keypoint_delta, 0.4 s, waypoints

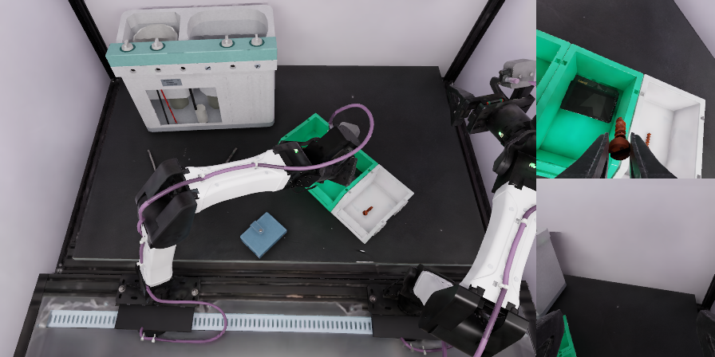R 395 551 495, -22 19 96, 97 1 22, 86. L 179 767 454, 53 70 48, 82 -26 -51, 13. Camera 955, -1 88 47, 100 1 0

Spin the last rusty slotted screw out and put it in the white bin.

R500500500496500499504500501 L596537460461543465488528461
